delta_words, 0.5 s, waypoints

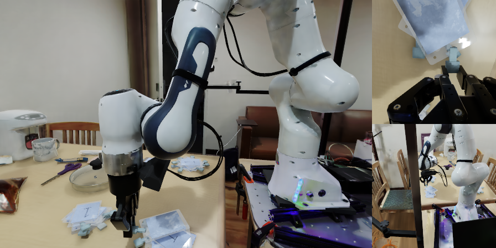R -140 370 405, 1 100 0, -5 0 -100, 21. Camera 417, 0 23 97, 100 -1 0

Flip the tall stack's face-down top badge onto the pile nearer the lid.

R right 45 up 35 away 76 ccw 50 close 20
